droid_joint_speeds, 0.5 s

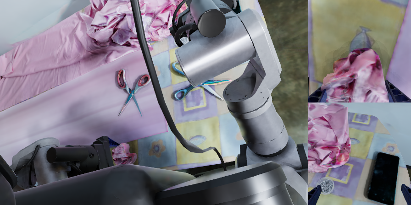R joints -10 -8 -7 -139 -14 88 -93, 436 -225 204, 80 11 -59, 15 -99 2, 103. L joints -26 69 -60 -144 44 81 -85, 151 200 40, 0 0 -100, 100 9 -1, 73. Camera 77 -264 708, 28 39 -88, -23 -86 -45

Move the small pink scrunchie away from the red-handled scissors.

[0.00, 0.00, 0.00, 0.00, 0.00, 0.00, 0.00, 0.00, 0.03, -0.03, -0.04, 0.08, -0.07, -0.05, 0.03, 0.69]
